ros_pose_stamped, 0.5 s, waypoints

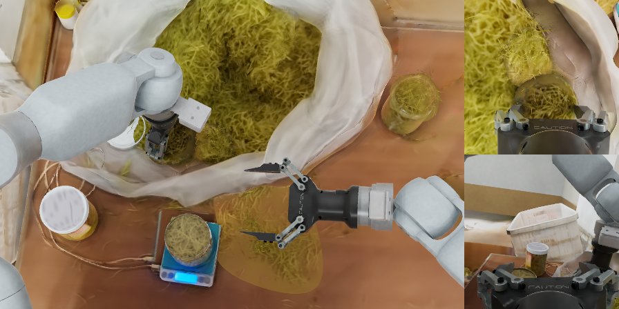R 365 -21 230, 1 98 -22, 99 3 14, 101. L 520 138 38, 0 0 -100, -94 34 0, 79. Camera 133 -27 1250, 29 3 -96, 10 -100 0
right_pose: {position: {x: 0.3648, y: -0.0208, z: 0.2302}, orientation: {x: -0.511, y: -0.589, z: -0.475, w: 0.407}}
right_gripper: {position: 0.1008}
left_pose: {position: {x: 0.5205, y: 0.1381, z: 0.0376}, orientation: {x: 0.574, y: -0.819, z: -0.001, w: 0.001}}
left_gripper: {position: 0.0791}

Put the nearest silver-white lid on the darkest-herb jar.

right_pose: {position: {x: 0.3634, y: -0.0200, z: 0.2326}, orientation: {x: -0.151, y: -0.762, z: -0.619, w: 0.120}}
right_gripper: {position: 0.1010}
left_pose: {position: {x: 0.5209, y: 0.1437, z: 0.0840}, orientation: {x: 0.567, y: -0.824, z: -0.001, w: 0.000}}
left_gripper: {position: 0.0926}
